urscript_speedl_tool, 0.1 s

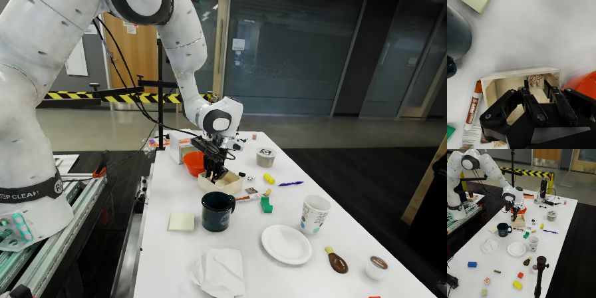R -10 490 775, -18 98 -4, -64 -8 76, 30. Camera 531, 4 40 91, 100 -9 0

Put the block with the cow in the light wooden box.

speedl(in_tool([0.003, 0.002, -0.003, 0.00, 0.00, 0.00]), a=5)
rq_move(241)
